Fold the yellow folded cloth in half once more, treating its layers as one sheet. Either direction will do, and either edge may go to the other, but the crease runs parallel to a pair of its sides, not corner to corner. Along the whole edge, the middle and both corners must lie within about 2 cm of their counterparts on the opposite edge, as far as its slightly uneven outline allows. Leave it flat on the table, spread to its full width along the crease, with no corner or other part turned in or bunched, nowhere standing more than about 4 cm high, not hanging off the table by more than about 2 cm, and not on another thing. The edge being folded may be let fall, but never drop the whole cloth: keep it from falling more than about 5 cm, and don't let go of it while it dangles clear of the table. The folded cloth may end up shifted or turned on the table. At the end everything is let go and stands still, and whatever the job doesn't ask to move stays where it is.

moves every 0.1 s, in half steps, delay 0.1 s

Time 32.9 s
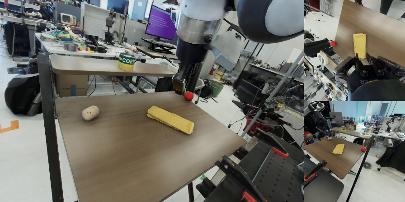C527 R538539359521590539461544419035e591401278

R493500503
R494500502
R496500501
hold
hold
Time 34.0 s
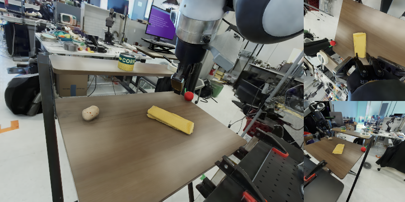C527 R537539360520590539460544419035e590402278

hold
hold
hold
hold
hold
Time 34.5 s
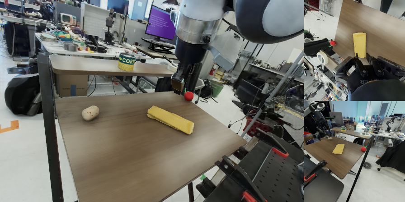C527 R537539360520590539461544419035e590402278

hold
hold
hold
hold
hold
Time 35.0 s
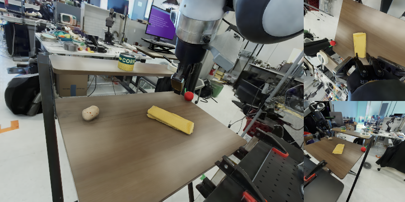C527 R537539360520590539461544419035e590402278

done
